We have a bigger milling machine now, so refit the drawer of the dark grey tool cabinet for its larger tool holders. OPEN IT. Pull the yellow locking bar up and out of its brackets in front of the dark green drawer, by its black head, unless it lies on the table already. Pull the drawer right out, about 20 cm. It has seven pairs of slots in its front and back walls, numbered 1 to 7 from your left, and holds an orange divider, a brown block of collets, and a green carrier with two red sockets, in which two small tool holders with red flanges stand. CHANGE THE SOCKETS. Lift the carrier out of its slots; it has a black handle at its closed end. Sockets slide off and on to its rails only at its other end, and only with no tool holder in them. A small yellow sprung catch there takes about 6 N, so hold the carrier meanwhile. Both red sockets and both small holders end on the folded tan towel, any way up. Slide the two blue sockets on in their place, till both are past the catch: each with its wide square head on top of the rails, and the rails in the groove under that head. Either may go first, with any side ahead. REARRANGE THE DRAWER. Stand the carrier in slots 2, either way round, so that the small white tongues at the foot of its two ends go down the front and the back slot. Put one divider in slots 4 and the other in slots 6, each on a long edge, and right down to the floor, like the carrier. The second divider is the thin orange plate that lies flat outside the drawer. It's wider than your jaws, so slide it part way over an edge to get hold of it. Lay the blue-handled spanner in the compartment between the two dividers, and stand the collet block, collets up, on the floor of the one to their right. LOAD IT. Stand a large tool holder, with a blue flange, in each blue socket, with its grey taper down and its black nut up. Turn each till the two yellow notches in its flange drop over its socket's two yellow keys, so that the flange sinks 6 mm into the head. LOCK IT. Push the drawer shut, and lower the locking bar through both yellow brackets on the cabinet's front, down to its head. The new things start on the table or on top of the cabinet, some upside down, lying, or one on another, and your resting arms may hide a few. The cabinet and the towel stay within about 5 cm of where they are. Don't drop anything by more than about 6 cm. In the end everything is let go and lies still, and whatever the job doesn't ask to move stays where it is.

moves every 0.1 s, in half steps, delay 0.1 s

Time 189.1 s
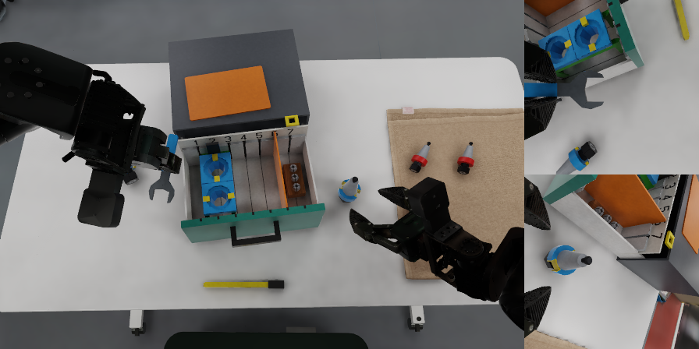C567 R544698320458564564583500555067e622603231 L454676328510598519402506519017e392589265

L552486514499490494490
L556494509495492493490
L566498508491486491490
L582500508491484489490
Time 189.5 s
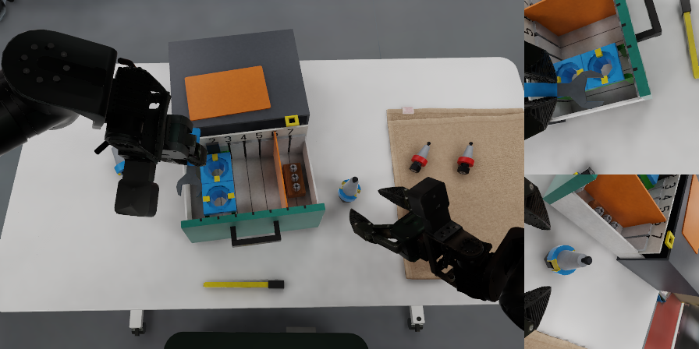C567 R544698320458564564583500555067e622603231 L466675330513598516401512509017e398590270

L557500505493490493490e530518516
L555506503491492493490e535522518
L567512502485488490490
L572514499483488490490
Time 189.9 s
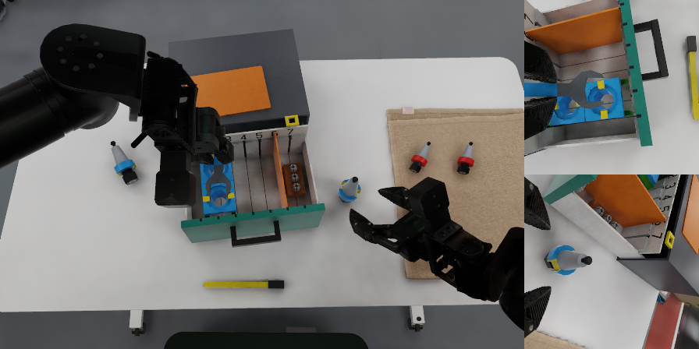C567 R544698320458564564583500555067e622603231 L476677330517598510401517501017e404593273

L553510501489490493490
L543508503491494493490
L538508499489496493490
L534508500489496495490
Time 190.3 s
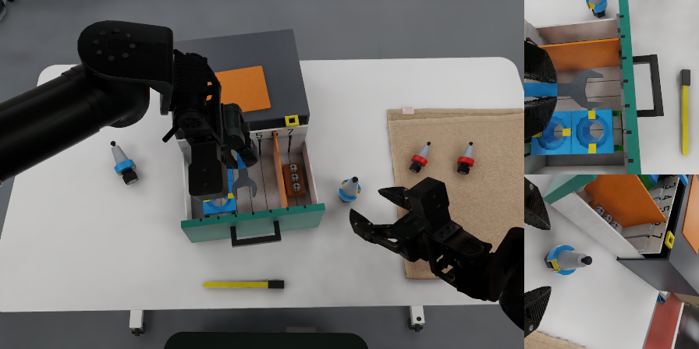C567 R544698320458564564583500555067e622603231 L487680330521598502403521493017e413596277

L528506500492496497490
L524504501494498497490
L520502499496498497490
L518502500496498497490
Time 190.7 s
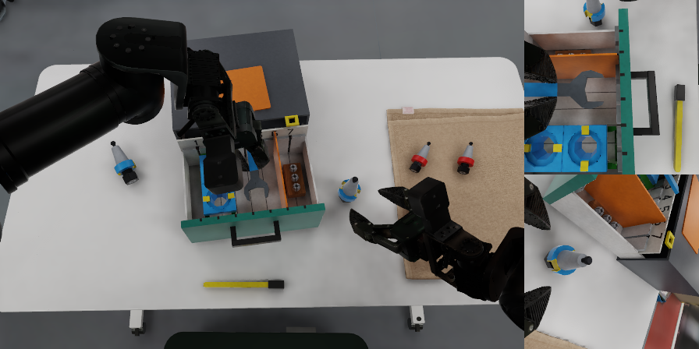C567 R544698320458564564583500555067e622603231 L490682330523597497403522489017e418598278

L518502502
L520502499496498497490
L518500500
L510498501
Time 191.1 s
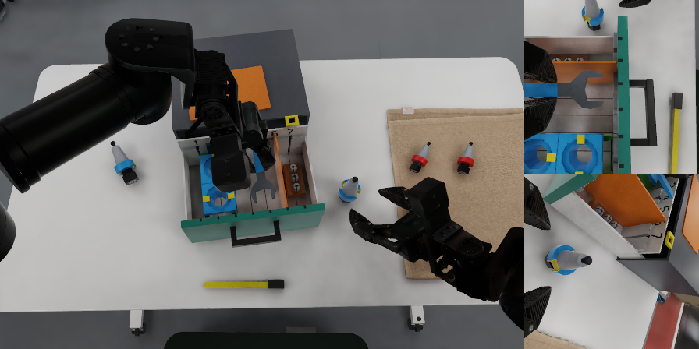C567 R544698320458564564583500555067e622603231 L493683329524597495404523487017e421599279

L506494501
L504494501
L504494501
L506494501
L504494501
L502496502
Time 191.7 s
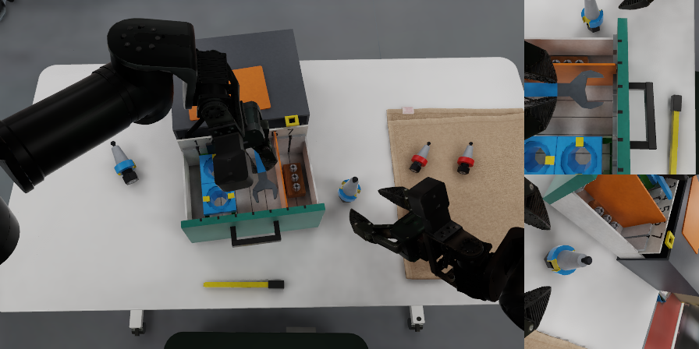C567 R544698320458564564583500555067e622603231 L494683329525597495404524487017e422599279

hold
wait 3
L502518500498502500490
L502538502496502501490
L500560500
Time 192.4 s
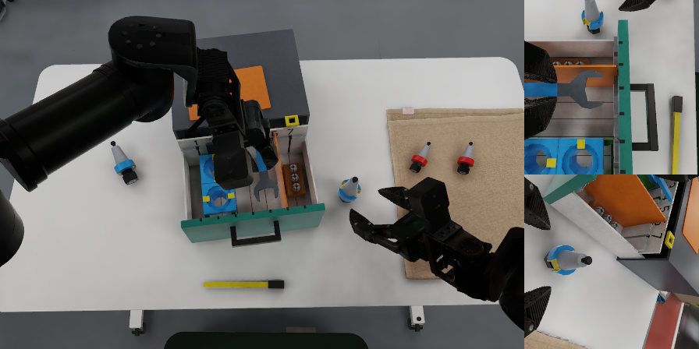C567 R544698320458564564583500555067e622603231 L495684330525597494404524488017e423600279

L498568498
L498568496
L498562496
L498544496
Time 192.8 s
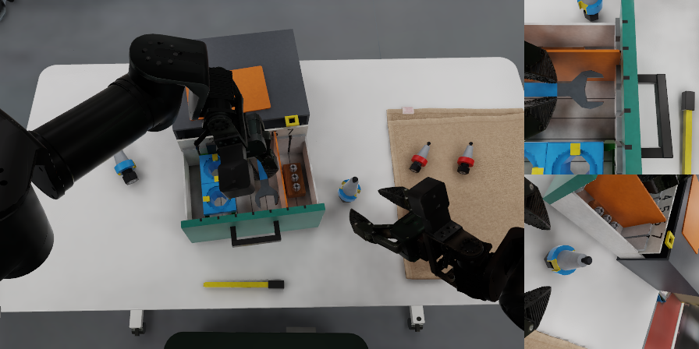C567 R544698320458564564583500555067e622603231 L495696330525597493404524488017e429605279

L498536496
L498532498
L496532497
L498528496
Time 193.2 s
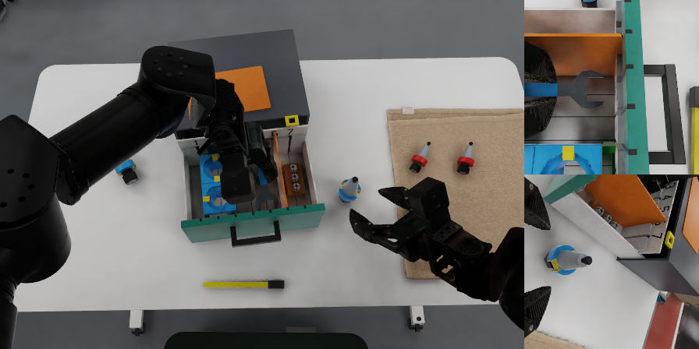C567 R544698320458564564583500555067e622603231 L495703330525597493404524488017e433609279

L498522496e520518495
L498516496e516514496
L502512498e516510498
L500514500
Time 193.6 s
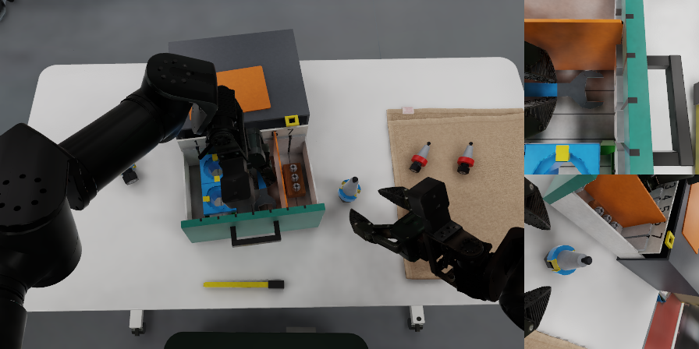C567 R544698320458564564583500555067e622603231 L494706330524597493404523488017e435611278

L500518498
L498518498
L498512496
L498506498
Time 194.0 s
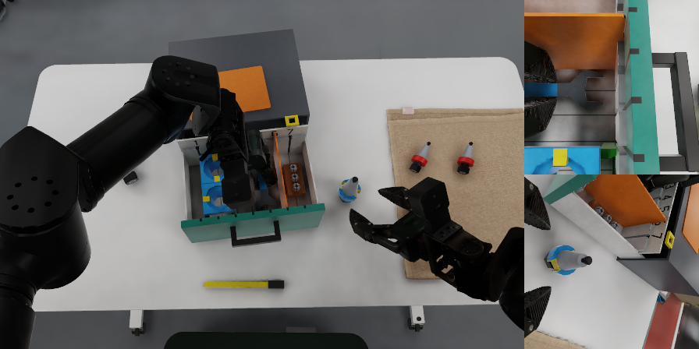C567 R544698320458564564583500555067e622603231 L495708330525597493404524487017e437612278

L498504498e508504499
L498504498
L498502498
L498502498
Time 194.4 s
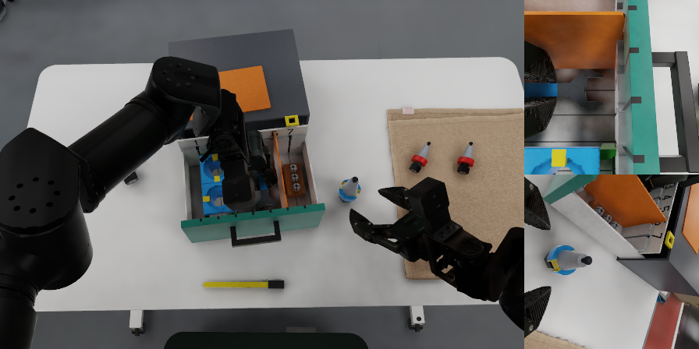C567 R544698320458564564583500555067e622603231 L495709330525597493404524488017e437612278

L498502498
hold
hold
hold
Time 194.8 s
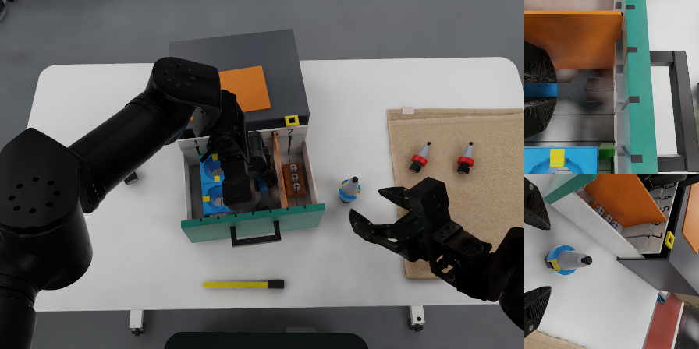C567 R544698320458564564583500555067e622603231 L495709330525597493404524488017e437612278

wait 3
L500500500500500500514
L500500500500500500507
L500500500500500500505
hold
hold
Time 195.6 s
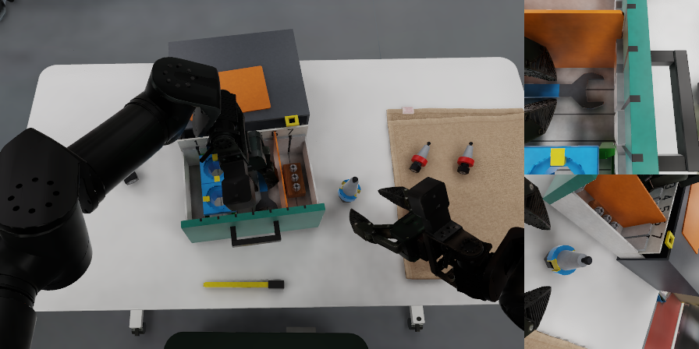C567 R544698320458564564583500555067e622603231 L494709330525597493404524488023e436611278

hold
L500462500
L500424500
L503400506
L502400504
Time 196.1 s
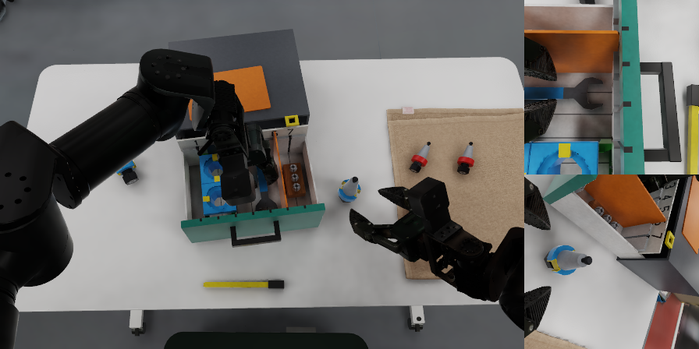C567 R544698320458564564583500555067e622603231 L494700329524597492403523487023e431609278

L502402504
L501400504
L471434508510498503500
L443466511521496505500e414490477
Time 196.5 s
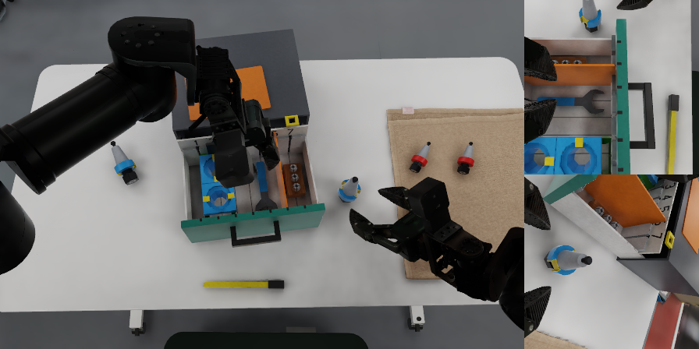C567 R544698320458564564583500555067e622603231 L493680330523597495403523487023e421601278

L448490503515496504500e431502479
L451492498512494500505
L439494500516492502505
L426494501519492504500
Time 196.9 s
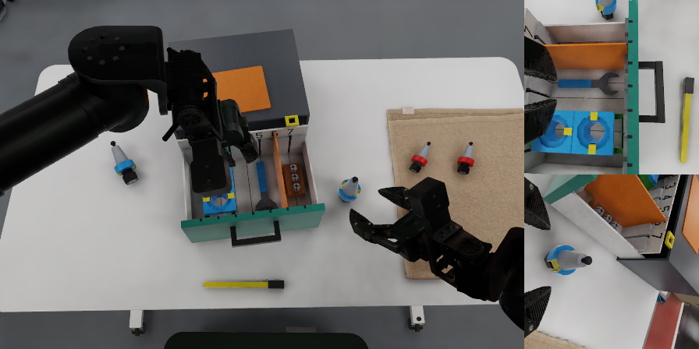C567 R544698320458564564583500555067e622603231 L482678331520598506403521486025e408600274

L427496497519492504513
L429498497518490502512
L427498495518488502509
L429502493521488503510
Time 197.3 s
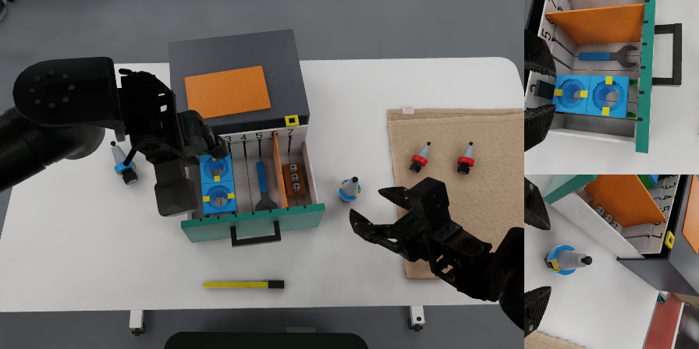C567 R544698320458564564583500555067e622603231 L467678332517596521404521482036e393599265

L428506491523486505508
L440508489517488506506
L442516487517488508500
L436522490522484511500e465524448
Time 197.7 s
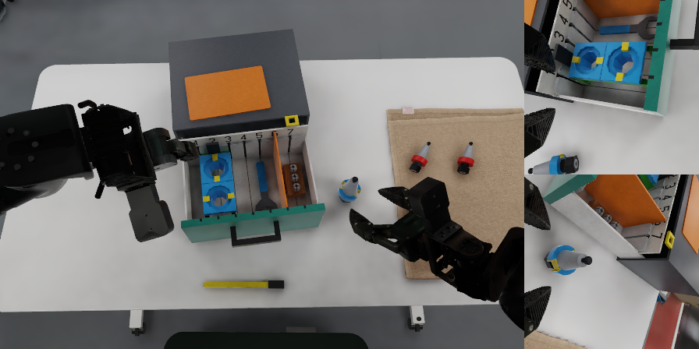C567 R544698320458564564583500555067e622603231 L453678332510592538405520476044e382600255

L454524486513488508500e475524461
L462530485513488508500
L451534496522484513500
L466536484511490511500
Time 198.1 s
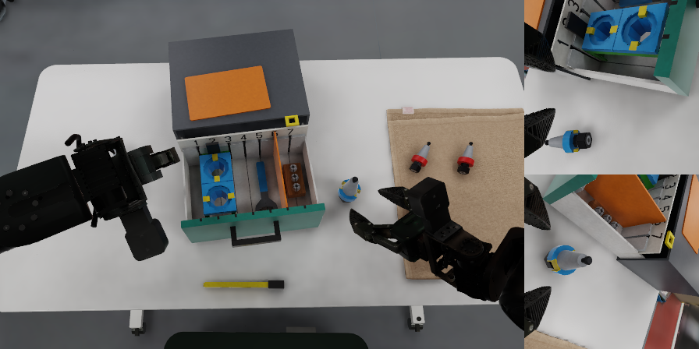C567 R544698320458564564583500555067e622603231 L441683332496584554407516467045e378605247

L470544484507490511500
L459548497516484518500
L474548485510490513500
L484552484505492511500
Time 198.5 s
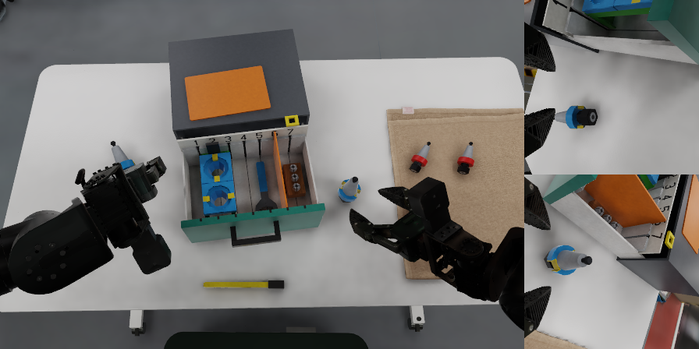C567 R544698320458564564583500555067e622603231 L434689331484579559409511461045e378610245

L476546499512490515500
L479556491508490515500
L489536491503494508500
L493526495503496506500
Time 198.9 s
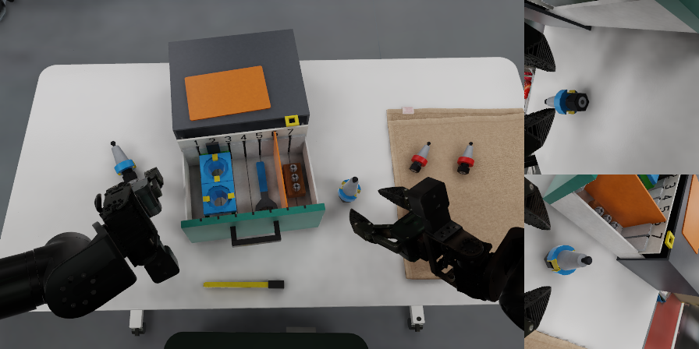C567 R544698320458564564583500555067e622603231 L429697331473573563411505455045e381616246

L490524499505496507500
L491530495503496508500
L494526497503496508500
L496520499503496506500
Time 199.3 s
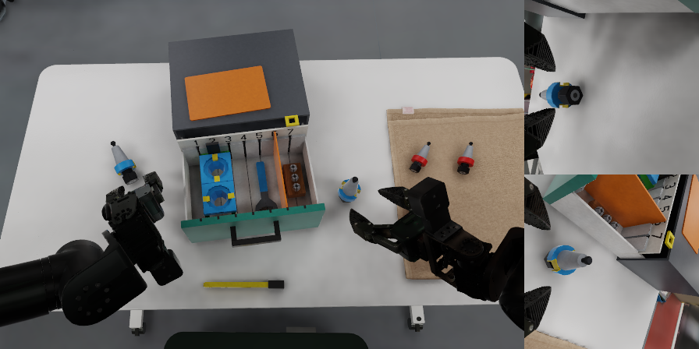C567 R544698320458564564583500555067e622603231 L427701331467569565412503452045e384619247

L498518496502498504500
L496516499503498506500
L494518497503498506500
L498516498e509518495
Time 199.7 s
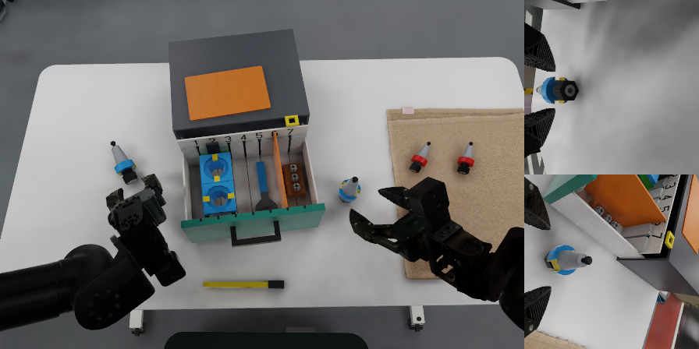C567 R544698320458564564583500555067e622603231 L425704331463566566413501450045e386622247

L500512498
L502504500
L504500501
L504502499
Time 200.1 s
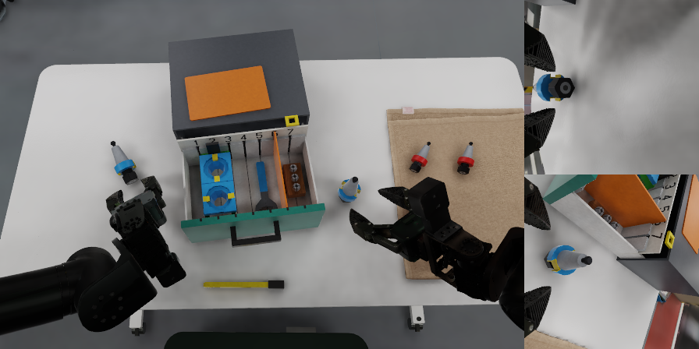C567 R544698320458564564583500555067e622603231 L424705330462565566414500450045e386624246

L504502499
L504502499
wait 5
L491514521
L479530543500502502500
L474532546
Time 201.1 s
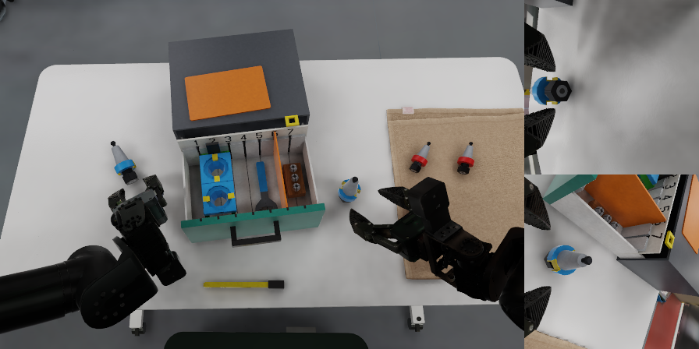C567 R544698320458564564583500555067e622603231 L424708333463565566413500451045e387624247

L476528535
L488514520
L495504505
L500500500500498500460
